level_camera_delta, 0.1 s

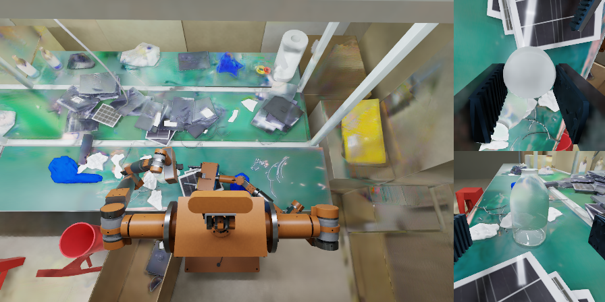R -194 1196 318, -97 19 15, 15 -1 99, 88. L -255 1129 317, 0 100 0, 17 0 -98, 35. Camera 1342, 1 93 36, 100 -1 0

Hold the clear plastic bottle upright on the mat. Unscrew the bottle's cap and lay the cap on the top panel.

R562499501500502500501 L530512494501525500495
